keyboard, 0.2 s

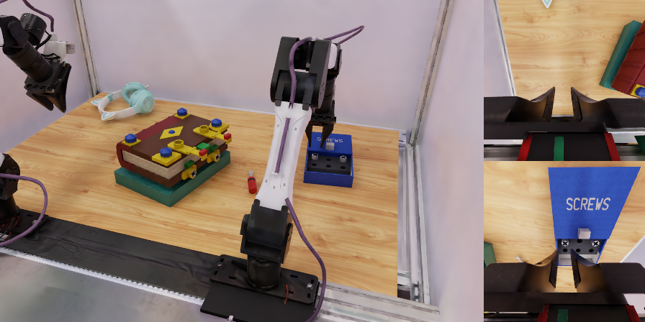R 200 548 1007, 4 97 26, 98 1 -18, 25. L -479 442 1012, 18 82 55, 95 0 -31, 35. Camera 623, 0 52 86, 100 0 0

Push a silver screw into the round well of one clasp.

R> f10 s1 x1
